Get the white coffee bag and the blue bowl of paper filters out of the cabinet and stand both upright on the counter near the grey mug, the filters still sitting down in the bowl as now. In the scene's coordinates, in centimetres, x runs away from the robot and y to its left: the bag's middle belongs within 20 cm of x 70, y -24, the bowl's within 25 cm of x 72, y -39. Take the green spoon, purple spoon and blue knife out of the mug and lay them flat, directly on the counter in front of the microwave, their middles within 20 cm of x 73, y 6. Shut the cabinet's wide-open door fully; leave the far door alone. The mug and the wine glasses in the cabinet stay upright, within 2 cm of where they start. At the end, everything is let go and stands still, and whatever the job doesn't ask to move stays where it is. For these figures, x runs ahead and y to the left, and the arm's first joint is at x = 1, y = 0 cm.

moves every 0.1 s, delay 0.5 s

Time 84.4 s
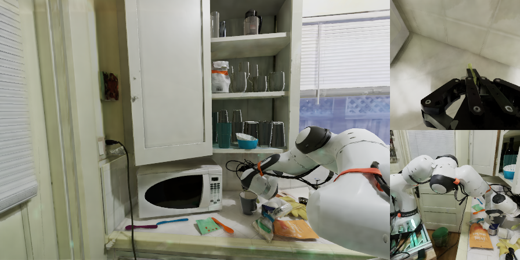C506 R585625537476561575595498532007e617533399

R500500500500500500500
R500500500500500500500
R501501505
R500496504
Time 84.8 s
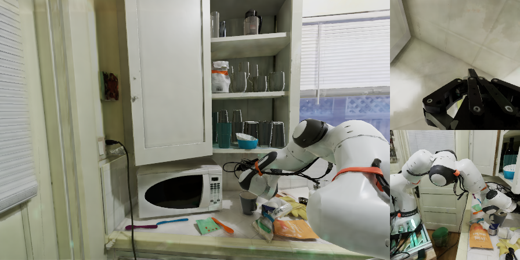C506 R586615535482554582592480533000e615526398

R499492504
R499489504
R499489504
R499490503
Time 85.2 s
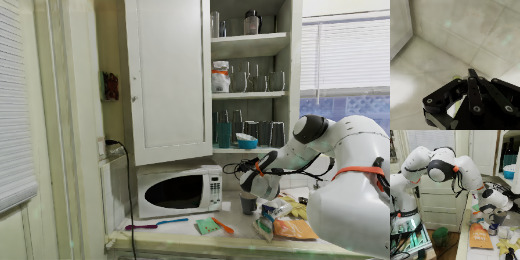C506 R586613531483553583591475534000e614522397

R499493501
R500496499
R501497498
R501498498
